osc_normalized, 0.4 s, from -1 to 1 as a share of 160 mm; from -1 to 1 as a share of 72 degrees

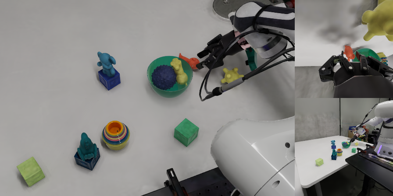R 607 -207 48, 29 65 -70, -85 51 12, 54. Camera -180 300 1135, 53 -21 -82, -37 -93 0

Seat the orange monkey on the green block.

[0.020, 0.051, -0.057, 0.000, 0.000, 0.000, -0.24]
